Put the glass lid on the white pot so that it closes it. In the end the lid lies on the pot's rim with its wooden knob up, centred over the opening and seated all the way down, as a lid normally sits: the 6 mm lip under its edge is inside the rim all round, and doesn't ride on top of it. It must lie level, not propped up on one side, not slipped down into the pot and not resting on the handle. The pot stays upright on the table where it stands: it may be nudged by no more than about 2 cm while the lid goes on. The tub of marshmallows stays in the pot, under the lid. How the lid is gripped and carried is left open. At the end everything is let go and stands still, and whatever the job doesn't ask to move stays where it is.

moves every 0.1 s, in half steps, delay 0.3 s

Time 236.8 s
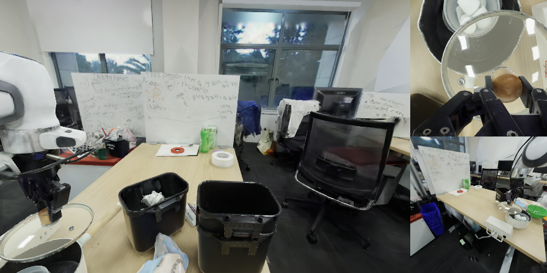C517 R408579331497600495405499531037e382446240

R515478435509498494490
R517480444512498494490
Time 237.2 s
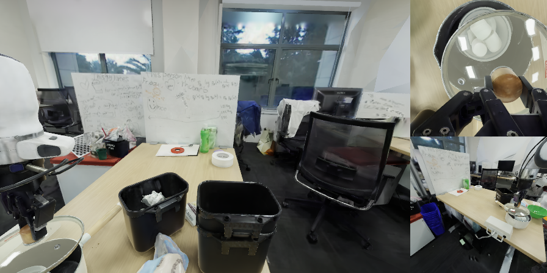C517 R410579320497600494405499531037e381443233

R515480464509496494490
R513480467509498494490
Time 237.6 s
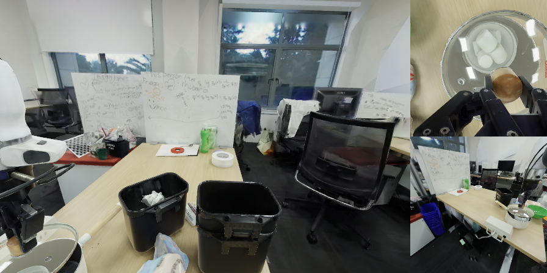C517 R411579314497600495405499531037e381442228

R514482473509498494490
R514482480509498494490
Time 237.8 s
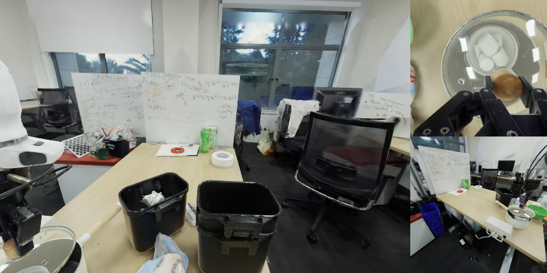C517 R411579312497600495405499531037e381442227

R512482486510498492490
R512482489510498492490
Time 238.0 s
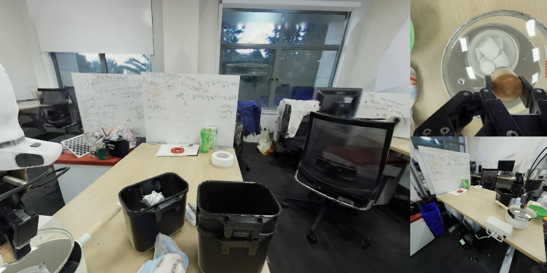C517 R411579311497600494405499531037e381442226

R513482492511498495490
R511482491511498495490
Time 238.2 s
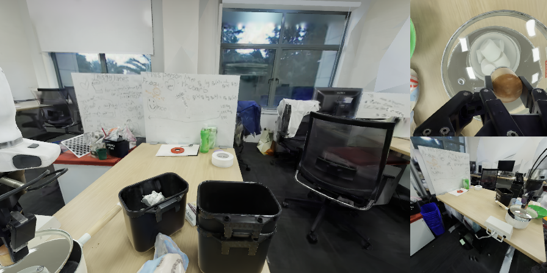C517 R411579310497600494405499531037e381442225

R508482491508498496490
R505486493507498497490
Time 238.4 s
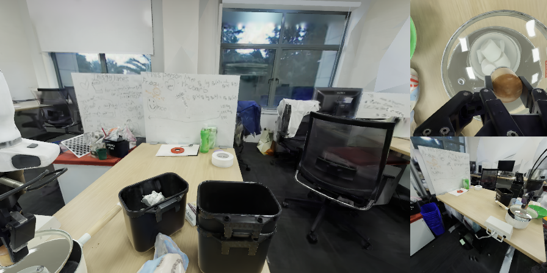C517 R411579310498600495405499531037e381442224

R499490497
R500496500
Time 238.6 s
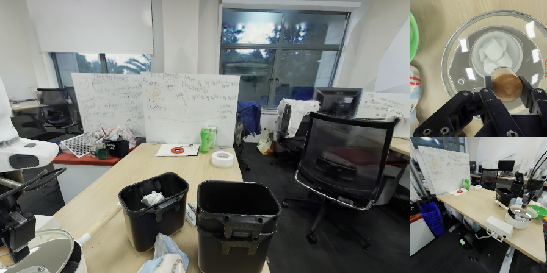C517 R412579309499600497405500531037e380441223

hold
R499504504
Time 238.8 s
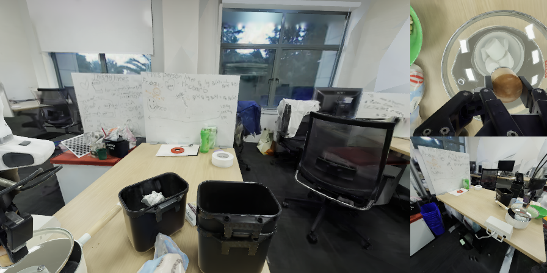C517 R412577309499600498405500530037e380441220

R501504506
R499504504
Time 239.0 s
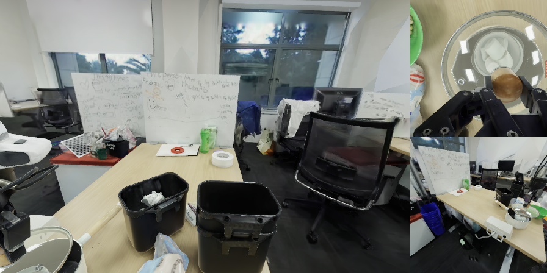C517 R412576308500600500405500530037e380441219

R501504506
R501504506
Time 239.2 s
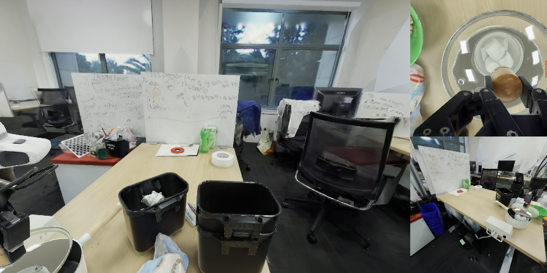C517 R412576308499600500405500530037e380441219

R501504506
R502504504
R502502504
R501500506
R501498506
R502498504
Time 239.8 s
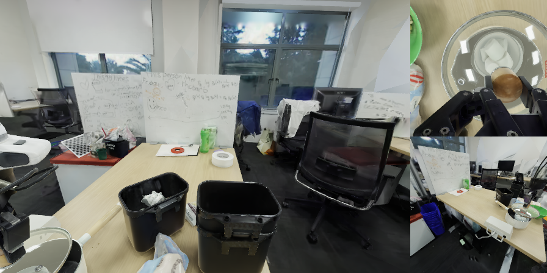C517 R412577308499600499405500530037e380441219

hold
hold
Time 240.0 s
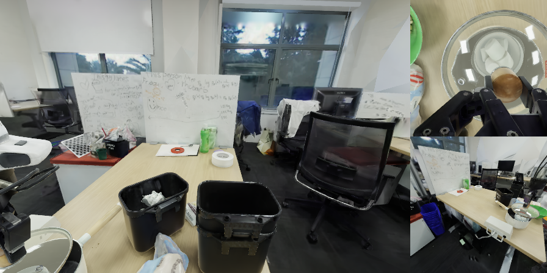C517 R412577308500600499405500530037e380441220

hold
hold
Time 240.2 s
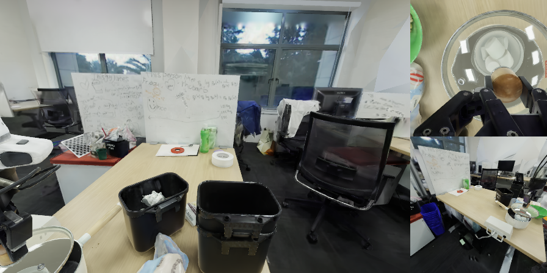C517 R413577309500600499405500530037e380441220

R500512510
R500526522
R501536527
R501544530
R501536523
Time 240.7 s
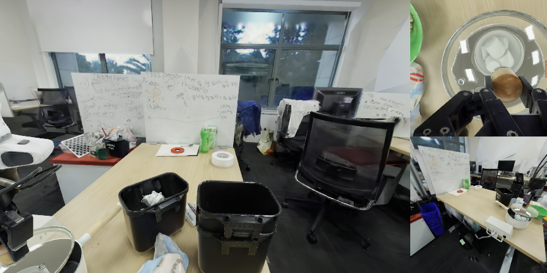C517 R413577309500600499405500530037e380441221

R500532517
R499528512
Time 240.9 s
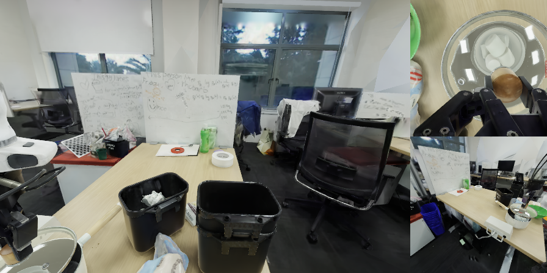C517 R413579311500600499405500530037e381442224

R498518511
R497514508
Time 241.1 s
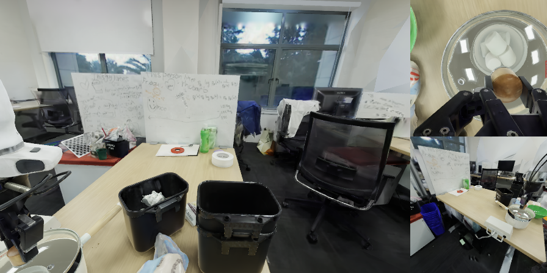C517 R413582312500600498405500530037e381442227

R495510507
R497508505
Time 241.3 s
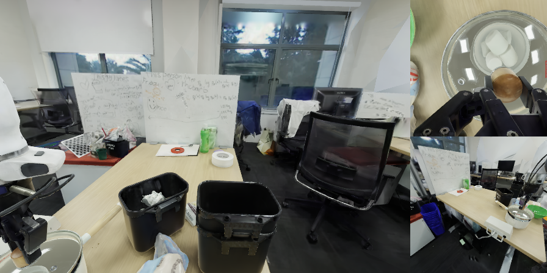C517 R413584313500600498405500530037e382443230

R495508504
R495508504
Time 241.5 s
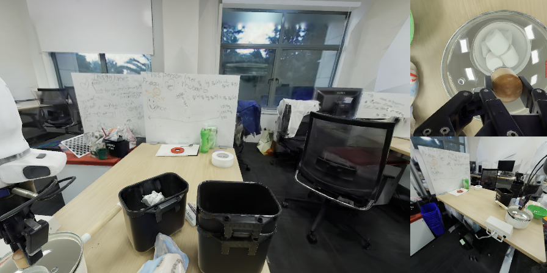C517 R414585313500600498405500530037e382443231

R495508504
R495508504
